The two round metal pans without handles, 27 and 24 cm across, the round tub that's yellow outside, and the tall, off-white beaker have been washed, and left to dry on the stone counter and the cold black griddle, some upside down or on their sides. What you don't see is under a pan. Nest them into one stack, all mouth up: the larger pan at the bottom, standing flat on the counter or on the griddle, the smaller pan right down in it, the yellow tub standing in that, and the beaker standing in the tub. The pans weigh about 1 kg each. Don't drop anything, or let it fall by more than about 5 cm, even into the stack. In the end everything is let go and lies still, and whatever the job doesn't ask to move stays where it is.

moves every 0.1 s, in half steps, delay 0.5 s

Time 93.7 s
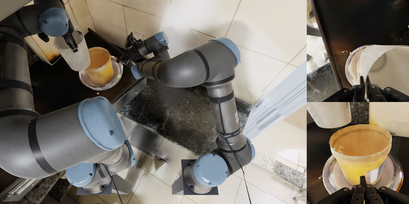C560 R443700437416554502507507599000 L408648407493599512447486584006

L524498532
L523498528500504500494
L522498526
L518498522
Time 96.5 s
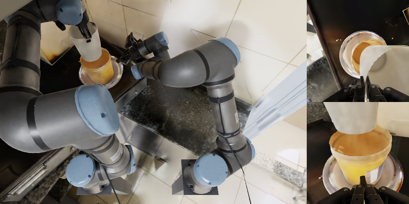C560 R443700437416554502507507599000 L421648422493599513452485586006

hold
hold
hold
hold
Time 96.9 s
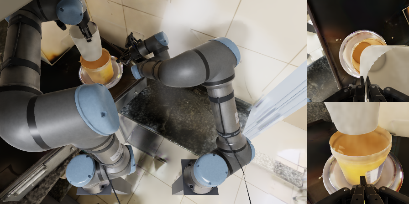C560 R443700437416554502507507599000 L421648423493599513452485587006

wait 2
L498522504
L497576514
L495648524
L498718524
L500762514
L503714506
L506702492
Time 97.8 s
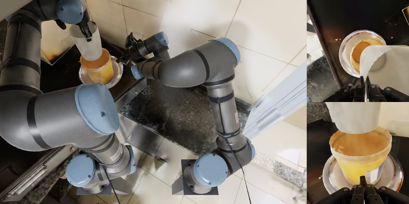C560 R443700437416554502507507599000 L421649423493599513452485587006

L508658485
L506610486
L506570489
L503538492
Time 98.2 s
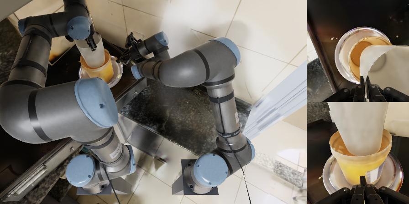C560 R443700437416554502507507599000 L420674426493599513452485587006

L503520494
L503510497
L501506499
hold
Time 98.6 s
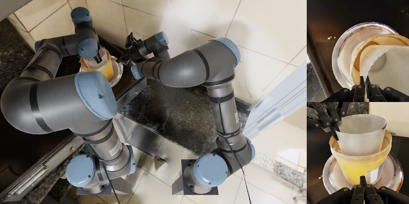C560 R443700437416554502507507599000 L421691425493599513452485587006

hold
hold
L500498500500500500516
L500498500500500500516
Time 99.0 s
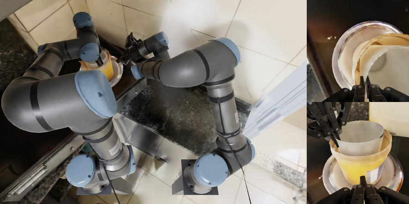C560 R443700437416554502507507599000 L421694424493599513452485587006

L500498500500500500516
L500498500500500500516
L500498500500500500512
hold
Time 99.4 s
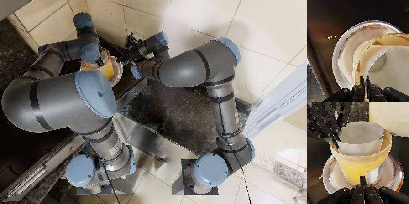C560 R443700437416554502507507599000 L421694424493599513452485587006

hold
hold
hold
hold
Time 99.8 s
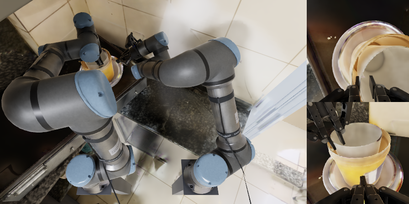C560 R443700437416554502507507599000 L421694424493599513452485587022

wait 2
L500488500
L501478499
L502466496
L503460494
L503456494
L503454494
L503454494
L503454494
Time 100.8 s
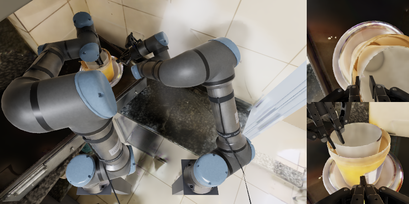C560 R443700437416554502507507599000 L421692424493599513452485587022

L503454494
L503454494
L503466494
L502476496
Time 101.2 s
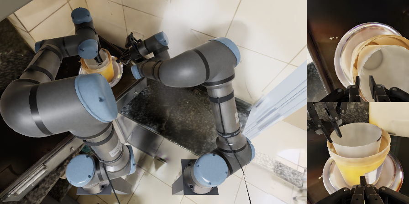C560 R443700437416554502507507599000 L422687424493599513452485587022

L500486497
L501494499
hold
hold
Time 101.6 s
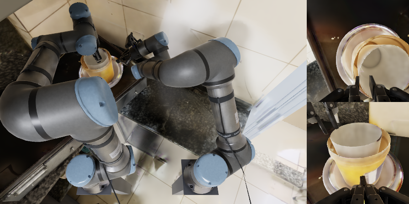C560 R443700437416554502507507599000 L422681423493599513452485587022

hold
hold
R508494500500500500540
R515486502500500500540
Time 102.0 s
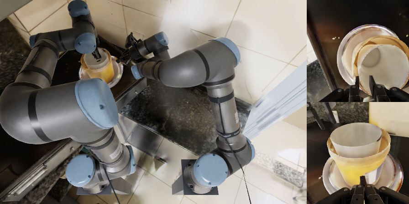C560 R443700437416554502507507599000 L422680423493599513452485587022

R523480501500500500540
R527472502500500500540
R530470502500500500540
R531470504500500500540
R524476502500500500540
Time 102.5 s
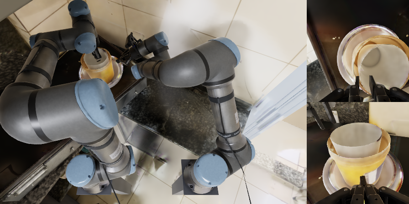C560 R443700437416554502507507599000 L422680423493599513452485587022

R517484501500500500540
R510490499500500500536
R506494500500500500522
R503496500500498500509
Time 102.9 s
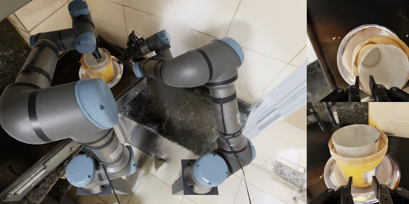C560 R447697437416554502508507599040 L422680423493599513452485587022

R501498499500498500507
hold
hold
hold
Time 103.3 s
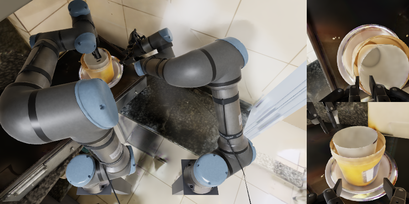C560 R449695437416554502508507599080 L422680423493599513452485587022

hold
hold
hold
hold
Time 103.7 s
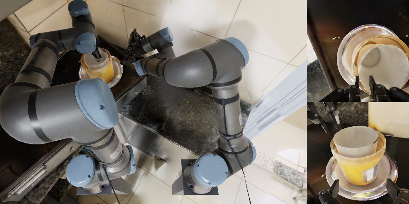C560 R449695437416554502507508599087 L422680423493599513452485587022

hold
hold
hold
hold
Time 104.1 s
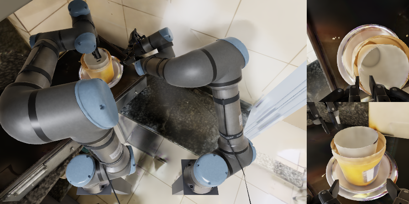C560 R449695437416554502507507600087 L422680423493599513452485587022

hold
hold
hold
hold
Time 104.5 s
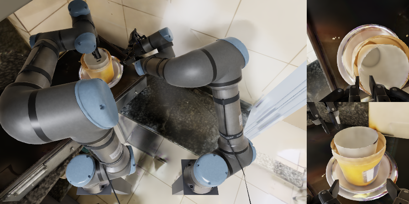C560 R449695437416554502507507600087 L422680423493599513452485587022

hold
hold
hold
hold
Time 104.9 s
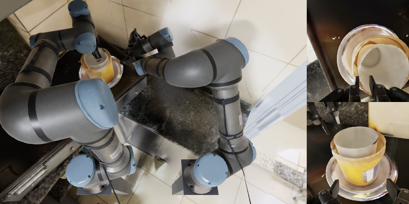C560 R449695437416554502507507599087 L422680423493599513452485587022

done
